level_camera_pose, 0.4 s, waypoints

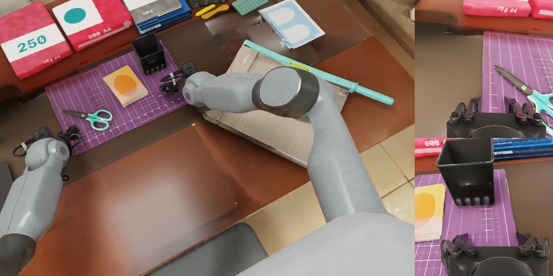R -121 1059 663, -36 76 55, 87 7 48, 89. L -463 1055 474, -22 75 62, 87 -13 47, 45. Camera 1069, 0 92 39, 100 0 0
R470765416464576555587507548089 L384764368478575562587487547045

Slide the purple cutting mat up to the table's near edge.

R468766414463576553587508549089 L387765368479576562587486547045
